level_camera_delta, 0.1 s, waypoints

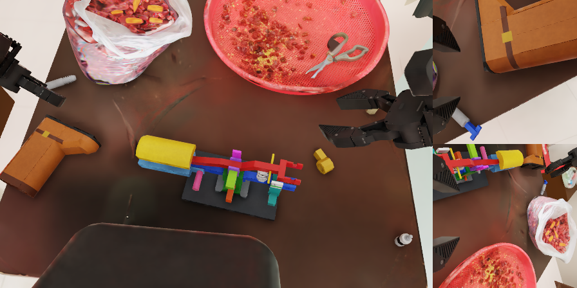R 219 581 351, -60 67 43, 58 0 82, 66. L -400 730 503, 23 94 24, -81 5 59, 66. Camera 819, 0 89 45, 100 0 0

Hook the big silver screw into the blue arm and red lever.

R501500500500500500501 L480500510504516506501
